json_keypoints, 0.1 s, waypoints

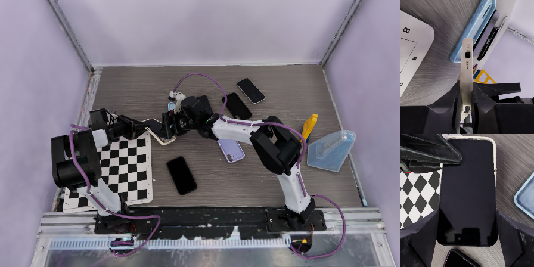R 334 161 87, 33 80 -50, 64 -58 -51, 72. L 368 247 70, 61 -59 -53, 53 -19 83, 11. Camera -162 16 953, 48 1 -87, -1 -100 -2
{"right": {"points": [295.1, 64.6, 147.0, 305.2, 187.3, 110.4, 363.7, 134.2, 63.7]}, "left": {"points": [295.5, 318.3, 133.4, 376.6, 244.2, 82.8, 360.3, 249.8, 57.6]}}

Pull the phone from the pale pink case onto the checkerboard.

{"right": {"points": [294.6, 88.4, 138.3, 311.9, 206.0, 96.0, 360.0, 159.0, 56.7]}, "left": {"points": [302.9, 342.0, 122.9, 379.0, 265.2, 70.0, 368.6, 269.0, 53.3]}}
